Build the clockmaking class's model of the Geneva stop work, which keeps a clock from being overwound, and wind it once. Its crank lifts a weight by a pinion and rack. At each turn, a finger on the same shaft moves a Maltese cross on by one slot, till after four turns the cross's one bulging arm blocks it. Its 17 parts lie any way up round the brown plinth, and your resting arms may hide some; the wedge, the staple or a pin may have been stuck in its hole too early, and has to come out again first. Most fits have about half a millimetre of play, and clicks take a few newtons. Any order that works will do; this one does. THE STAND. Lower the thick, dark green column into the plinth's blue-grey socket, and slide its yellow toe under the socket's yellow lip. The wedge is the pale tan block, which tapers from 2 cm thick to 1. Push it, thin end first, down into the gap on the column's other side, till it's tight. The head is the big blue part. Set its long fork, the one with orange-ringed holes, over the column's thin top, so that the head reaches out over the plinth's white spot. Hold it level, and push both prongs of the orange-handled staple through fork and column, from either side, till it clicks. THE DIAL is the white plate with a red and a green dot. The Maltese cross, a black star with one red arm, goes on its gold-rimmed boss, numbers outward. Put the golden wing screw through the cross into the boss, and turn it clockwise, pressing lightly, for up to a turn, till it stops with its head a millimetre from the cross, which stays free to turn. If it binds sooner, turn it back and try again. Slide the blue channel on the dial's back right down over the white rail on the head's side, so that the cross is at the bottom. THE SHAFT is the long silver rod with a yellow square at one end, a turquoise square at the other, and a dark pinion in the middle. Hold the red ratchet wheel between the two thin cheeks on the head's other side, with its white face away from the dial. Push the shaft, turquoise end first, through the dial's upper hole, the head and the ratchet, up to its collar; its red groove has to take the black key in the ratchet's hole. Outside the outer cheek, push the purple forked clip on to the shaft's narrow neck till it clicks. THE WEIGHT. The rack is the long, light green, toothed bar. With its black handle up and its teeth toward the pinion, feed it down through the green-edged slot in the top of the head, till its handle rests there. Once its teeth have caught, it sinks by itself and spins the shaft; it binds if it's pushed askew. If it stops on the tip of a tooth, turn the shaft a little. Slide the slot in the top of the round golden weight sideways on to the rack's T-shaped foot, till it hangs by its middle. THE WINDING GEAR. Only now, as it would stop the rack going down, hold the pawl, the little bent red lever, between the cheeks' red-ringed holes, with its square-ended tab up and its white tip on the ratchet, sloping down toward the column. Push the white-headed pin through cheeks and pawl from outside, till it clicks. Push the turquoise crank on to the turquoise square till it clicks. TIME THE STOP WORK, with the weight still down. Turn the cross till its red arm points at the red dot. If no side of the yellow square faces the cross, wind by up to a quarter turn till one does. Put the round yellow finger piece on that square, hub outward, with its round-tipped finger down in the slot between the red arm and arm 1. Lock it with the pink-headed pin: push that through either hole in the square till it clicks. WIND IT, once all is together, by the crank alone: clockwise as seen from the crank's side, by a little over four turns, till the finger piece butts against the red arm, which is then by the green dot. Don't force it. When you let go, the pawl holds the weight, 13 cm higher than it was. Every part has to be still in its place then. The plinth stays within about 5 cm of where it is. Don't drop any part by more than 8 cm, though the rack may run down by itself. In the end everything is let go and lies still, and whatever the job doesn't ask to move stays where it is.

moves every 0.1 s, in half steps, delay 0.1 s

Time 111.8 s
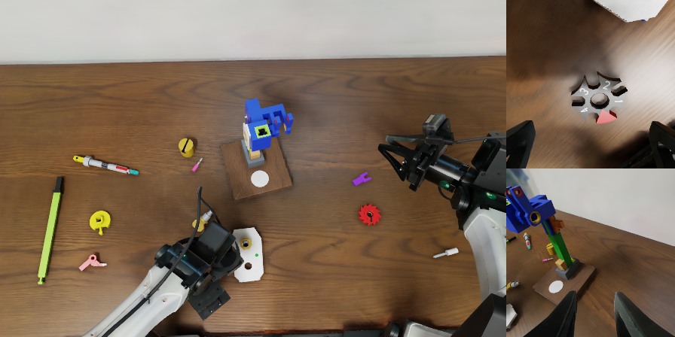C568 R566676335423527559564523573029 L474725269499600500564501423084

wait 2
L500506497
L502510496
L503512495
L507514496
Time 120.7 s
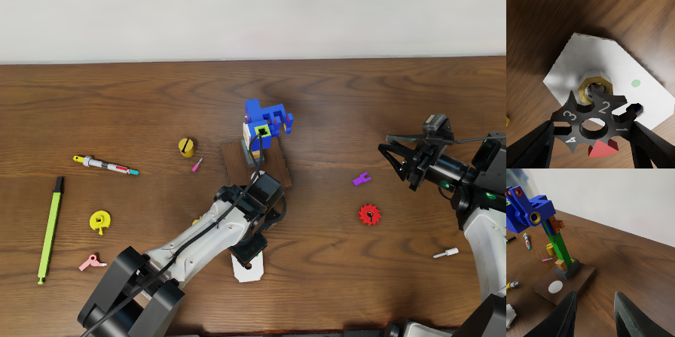C568 R566676335424527559564522573029 L494725291496600497569500428055

L515490516506500498490
L509494508
L503500503
hold
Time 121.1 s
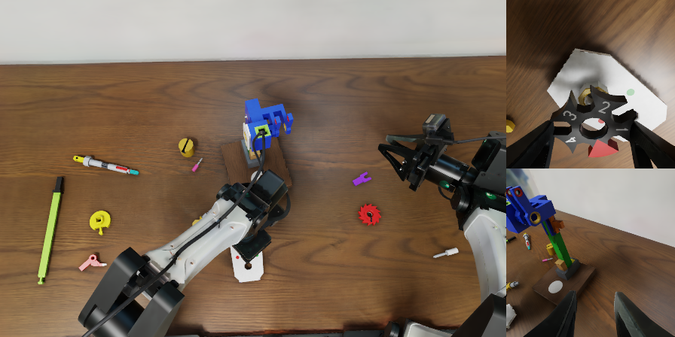C568 R566676335424527559564522573029 L496723293498600499569501428055

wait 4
L501502502
L500506500
L500510500
L499512498
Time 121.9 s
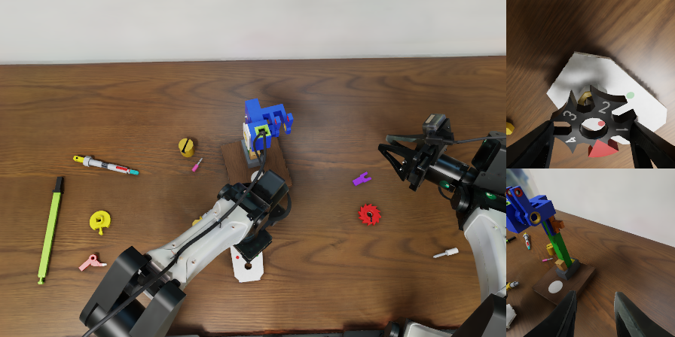C568 R566676335424527559564522573029 L496724293498600499569501428055

L496514495498498501490
L494514492
L492516491
L491520489
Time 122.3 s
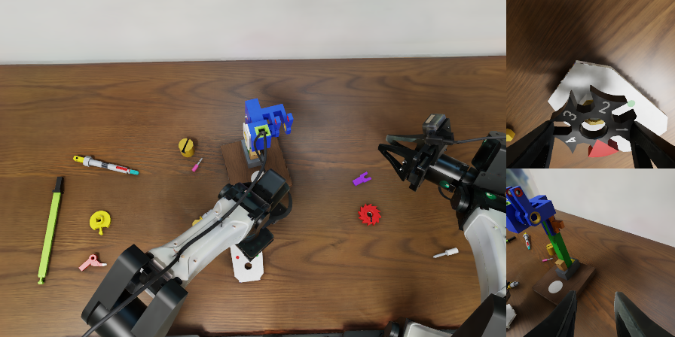C568 R566676335424527559564522573029 L497724294499600501570501428055

L489522486
L486522483495500504490
L485520481494500505490
L485518481494500505490
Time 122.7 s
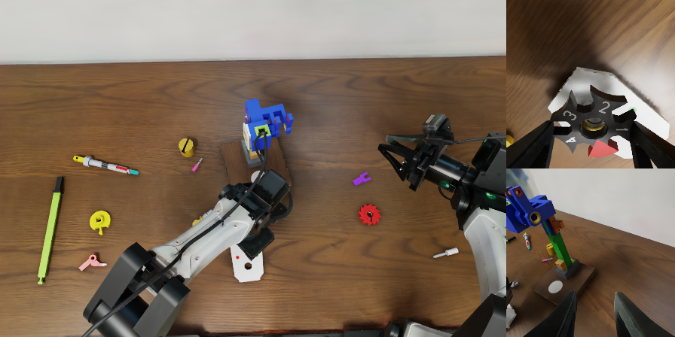C568 R566676335424527559564522573029 L498726295500600502570501428055

L486516483494500505490
L486514483495500504490
L486514483495500504490
L486512483495500504490
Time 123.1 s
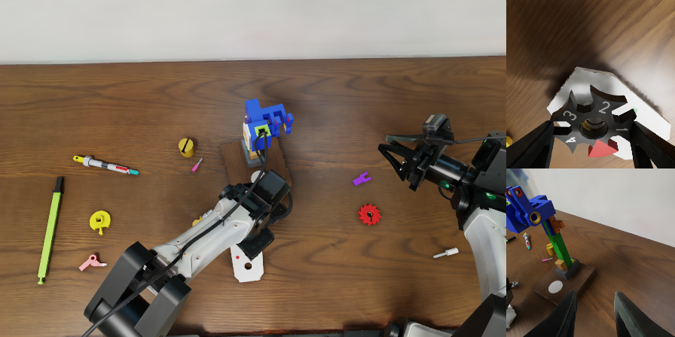C568 R566676335424527559564522573029 L497727294499600501570501428055

L490508488
L494504492
L496502495
hold
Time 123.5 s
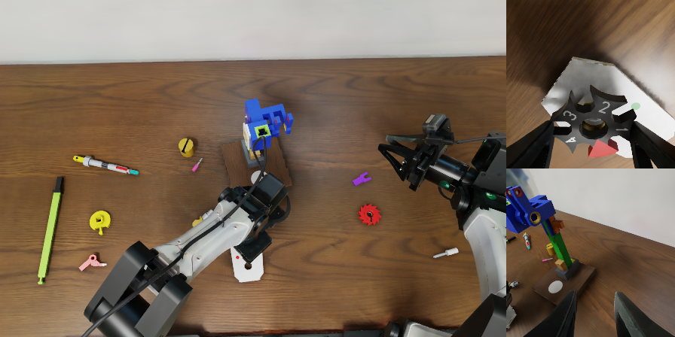C568 R566676335424527559564522573029 L496728293498600499570501428055

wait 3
L501500502
L501502502
L501504502
L500506500
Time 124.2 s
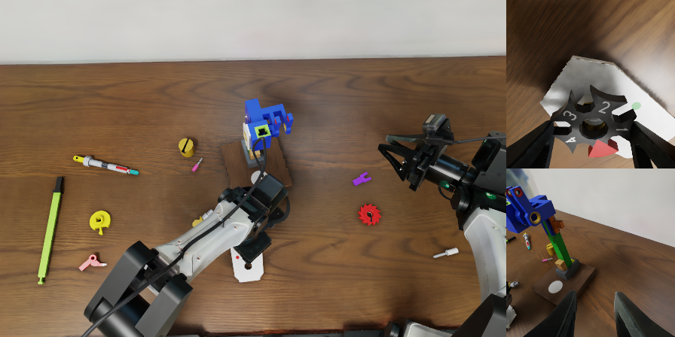C568 R566676335424527559564522573029 L496728293498600499570501428055

L500506500
L500504500
hold
hold
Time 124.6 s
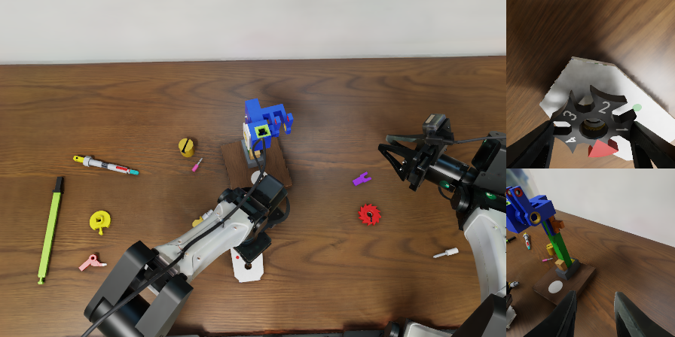C568 R566676335424527559564522573029 L496729293498600500570501428055

hold
L500502500498500501526
L499502498498500501526
L500502500498500501521
hold
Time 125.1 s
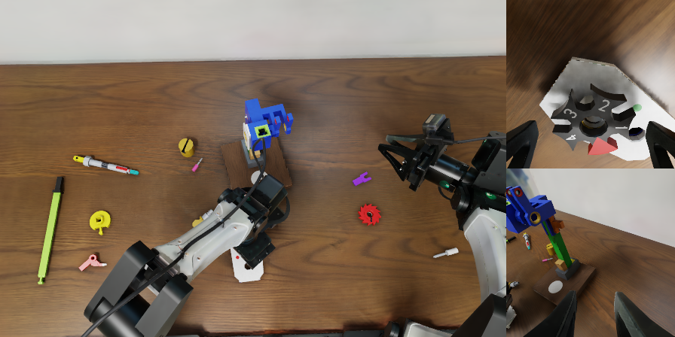C568 R566676335424527559564522573029 L496729293498600500570501428079

hold
hold
hold
hold
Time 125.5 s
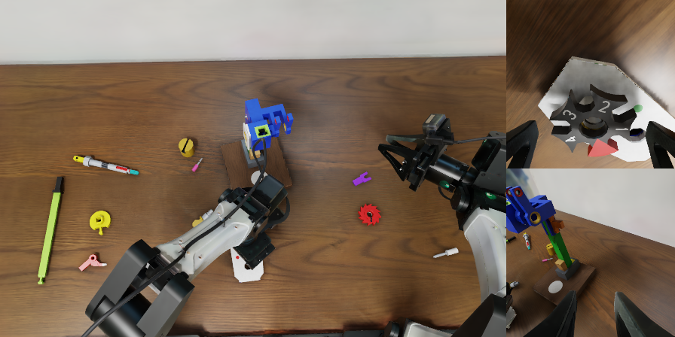C568 R566676335424527559564522573029 L496729293498600499570501428079

hold
hold
L503498503
L503498503
L503498503
L503498503
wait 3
R500500500500500500517 L500498500
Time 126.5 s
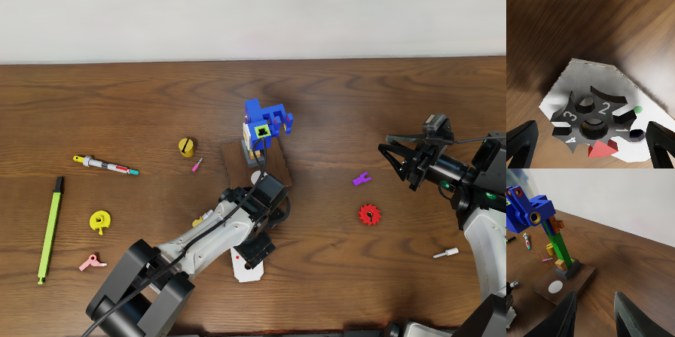C568 R566676335424527559564522573029 L496729293498600499570501428079

R501500502500500500517 L500496500
R500500500500500500508 L500492500
L500488500
L500482497
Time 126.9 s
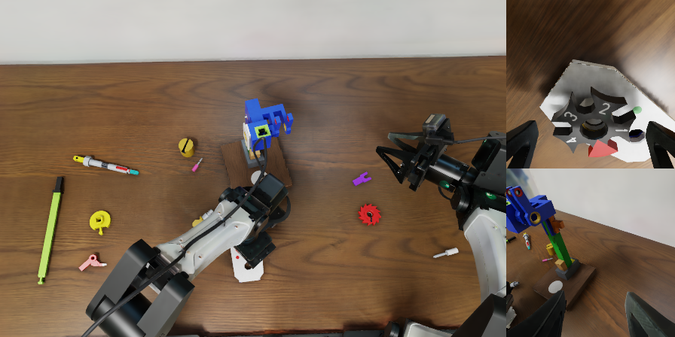C568 R566676335424527559564522573045 L496729293498600499570501428079

L502476499
L503464500
L503454503
R497484503 L496434508504498492500
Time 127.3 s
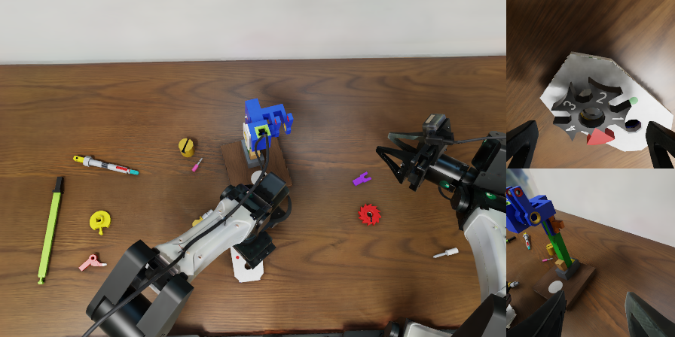C568 R566676335424527559564522573045 L496726292495600497570501428079

R494468505 L487416513504496486500
R470430514498494494500 L467386522502494470500
R449390523501490489500 L446368532499492457500
R407384525506480479500 L440356534504494442500
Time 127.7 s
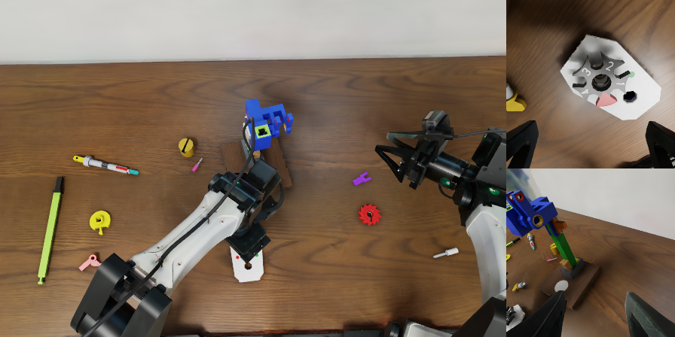C568 R563672335423530556563528573045 L491714294500600495573496432079

R382404519507476474500 L444354530510498433500
R364440511505474468500 L450352528519502428500
R361466507503474466500 L456352531529502425500
R363490496504474463500 L461350537541504427500
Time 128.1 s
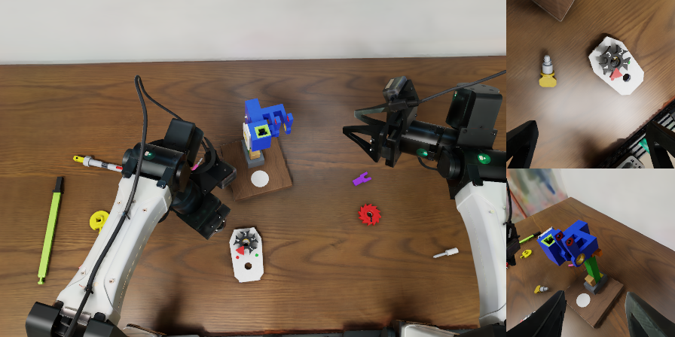C568 R538656335418541539551521583045 L476689301533594501576474441079

R365498489506474464500 L463346540551502430500
R366502475511474463500 L462344549561502435500
R367506467512474461500 L461342553564500440500
R372510455515472462500 L454346558567502446500
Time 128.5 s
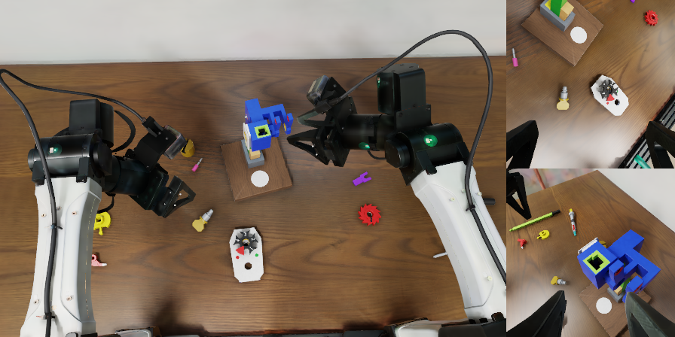C568 R516656329420554525539515591045 L466670309555580523572468439079

R376510449518470462500 L451354563566502448500
R386528459524464457500 L446376570560502453500
R392544475529458453500 L442388571557502456500
R414574508532452451500 L456410554546504465500
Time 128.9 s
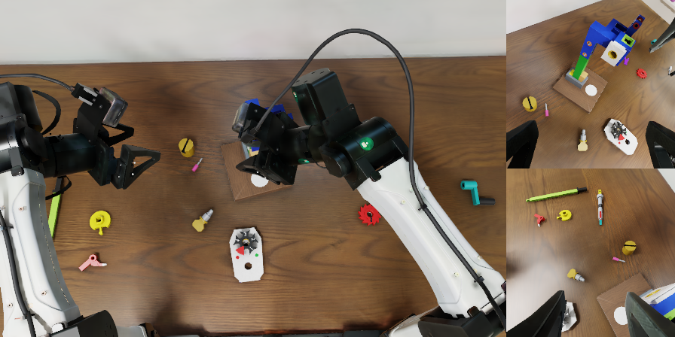C568 R494659317429569512520504598045 L455650321568556547569472434079

R430594531535446451500 L469430538540506473500
R445608537534440454500 L488452517527506483500
R449614529533432455500 L495466507521504488500
R453620512528426459500 L498474501515504493500
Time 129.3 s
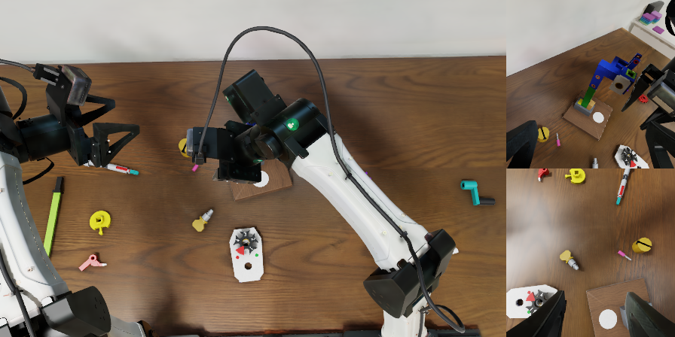C568 R482678319451587501487492599045 L450643328574540554566474429079

R457628504525422461500 L499480498511502494500
R465640492519422464500 L497484497509502495500
R472648484513422466500 L497486497508502494500
R483646473509430470500 L497488497506502495500
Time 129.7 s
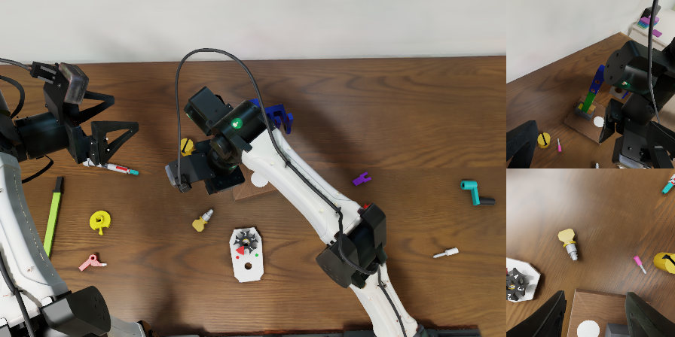C568 R476698318468595493454492589045 L450641328575538555565475428079

R490640469505438475500 L500492497505502496500
R500606472500456482500 L500496497
R507584474499472486500
R507556484498484491500
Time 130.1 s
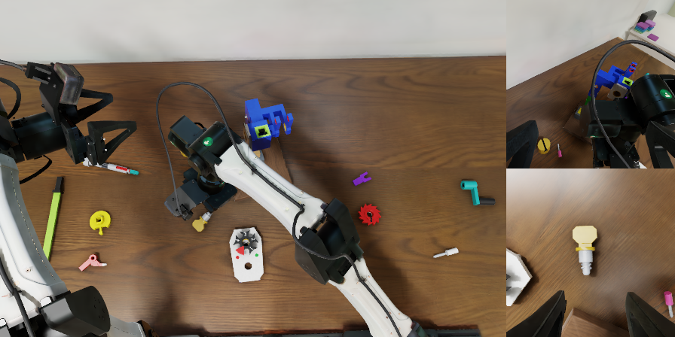C568 R475717313483598487432497573045 L450640328576535555564476427079

R505534488498490494500
R499516493500492497500
R499512493500494497500
R499512493499494496500
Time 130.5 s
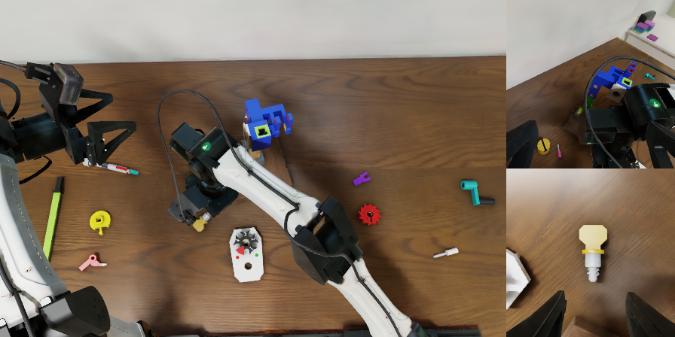C568 R476721312485598486429499571045 L450640328576535555564476427079

R499512493497494497500
R498512494
R497510497
R499508498
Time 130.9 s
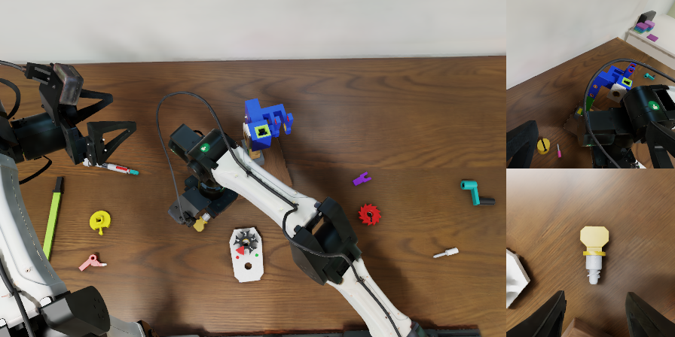C568 R475722312486598486428500569045 L450640328576535555564476427079

hold
R497496500
R496494501
R497496500
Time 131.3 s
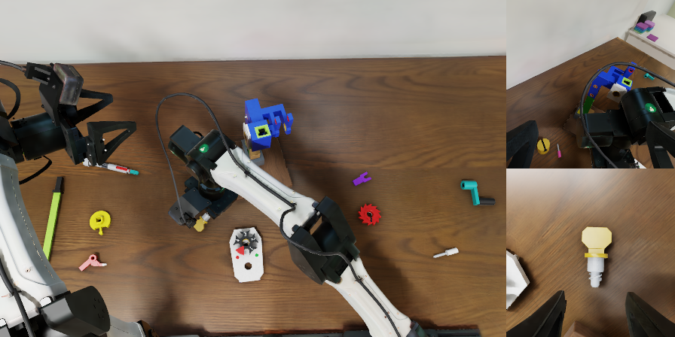C568 R475722312487598485427500569045 L450640328576535555564476427079

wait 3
R500506500
R500510500500502500500
R500516497
R501520494
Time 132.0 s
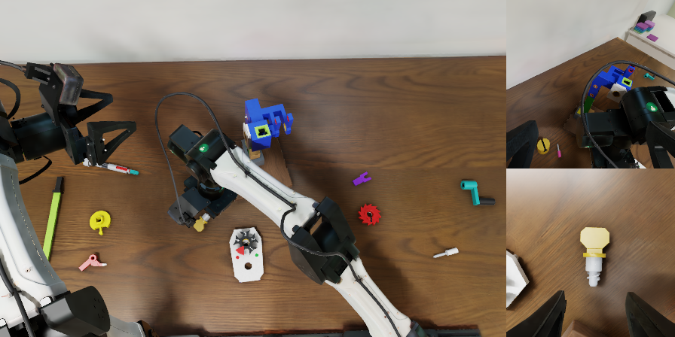C568 R475722312486598486427499568045 L450640328576535555564476427079

R502522490
R502520490
R502522490
R504520492
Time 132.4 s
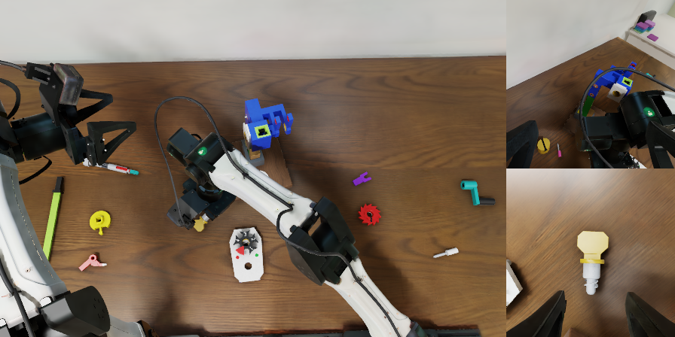C568 R474725311486598486427499568045 L450640328576535555564476427079

R502520493
R504522492496504498500
R504524492496506498500
R504524492496506498500
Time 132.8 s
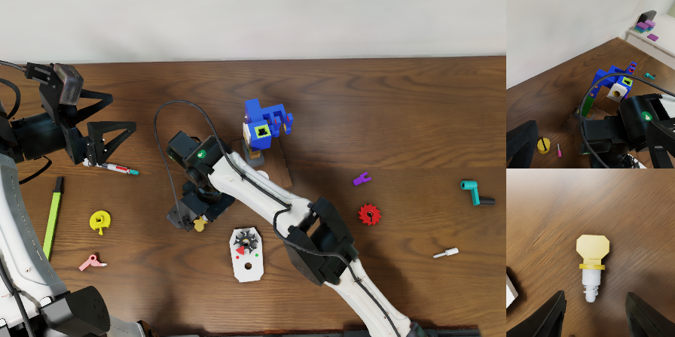C568 R474727311486598486426499568045 L450640328576535555564476427079

R505524491496506498500
R504524489496504498500
R504522489496504498500
R502520490
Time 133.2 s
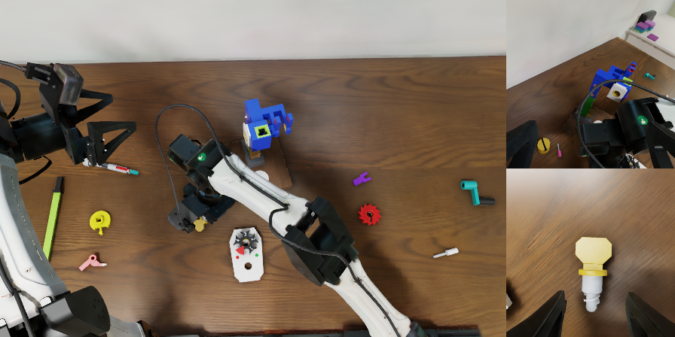C568 R473730311486598486427499568045 L450640328576535555564476427079

R502522490496504498500
R502524490496504498500
R505522491495504497500
R507520489495506497500
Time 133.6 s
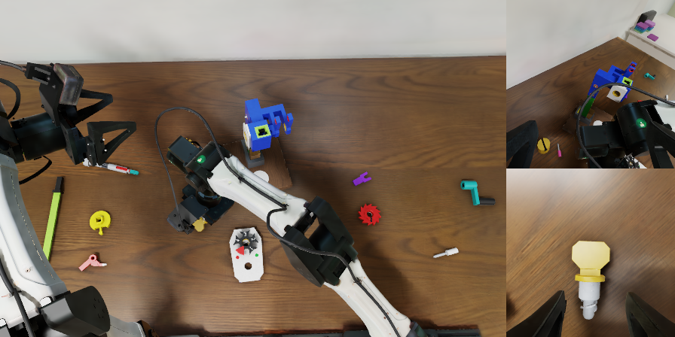C568 R473731311485598487426498568045 L450640328576535555564476427079

R508516491495506497500
R506514492496504495500
R506512492497504497500
R505510493496504498500
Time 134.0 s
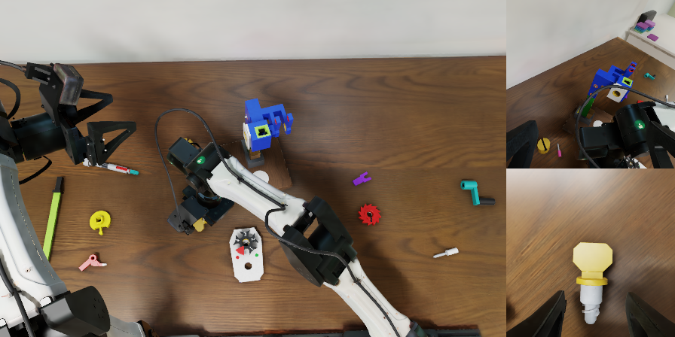C568 R473732310486598486427499568045 L450640328576535555564476427079

R505510493
R503502497
R503502497
hold
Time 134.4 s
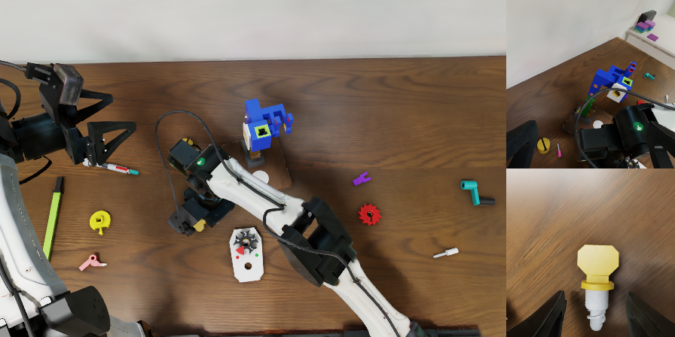C568 R474733309487598485428500569045 L450640328576535555564476427079

hold
hold
hold
hold
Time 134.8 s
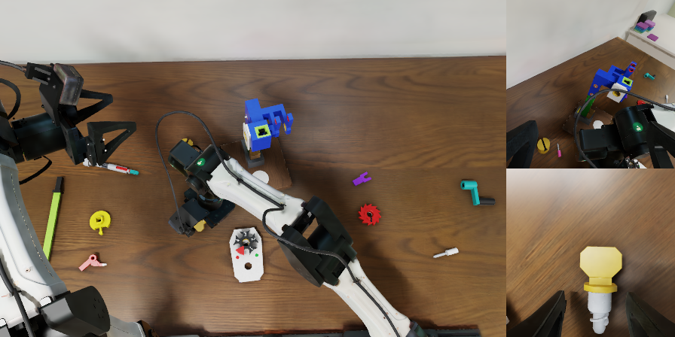C568 R474733309486598485428501569045 L450640328576535555564476427079

hold
R498500501
R497500503
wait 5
R498500501501500502460
R497500503501500502460
R498500501500500500478
R500500500500500500485
